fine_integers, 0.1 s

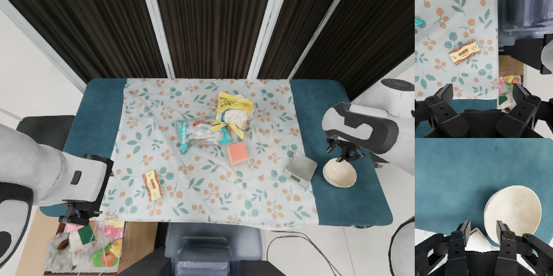R 511 -512 94, -23 -10 -97, -90 -37 25, 38. L 325 247 306, -4 2 -100, -100 4 4, 85. Camera 282 -25 761, 40 3 -92, 2 -100 -2
51136,-51189,9421,24304,-16250,-1995,3823,32508,24708,30587,21644,-22583,-600,8494

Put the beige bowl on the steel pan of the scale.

50956,-51319,8593,24357,-16196,-1976,3814,32503,24706,30582,21643,-22583,-602,8496
